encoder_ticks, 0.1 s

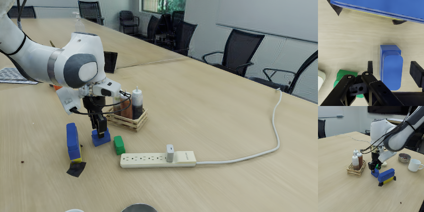R joints 14 39 9 -103 -9 141 36, 595 241 59, -4 0 -100, 17 98 -1, 60. Camera 371 -262 502, 63 57 -53, 70 -71 6
2203,2497,2147,872,1950,3651,2454,60

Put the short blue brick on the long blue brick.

2211,2539,2134,884,1936,3701,2463,60
